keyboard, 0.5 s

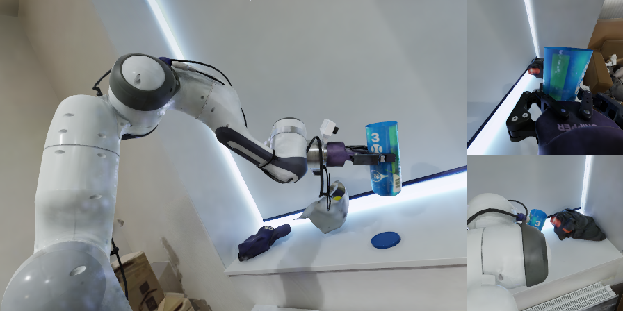R 396 172 647, 85 45 -27, -36 11 -93, 76. Camera 410, 2 -3 100, 89 45 0

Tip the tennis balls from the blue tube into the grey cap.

> d29 f32 s41 k6 l8 x40
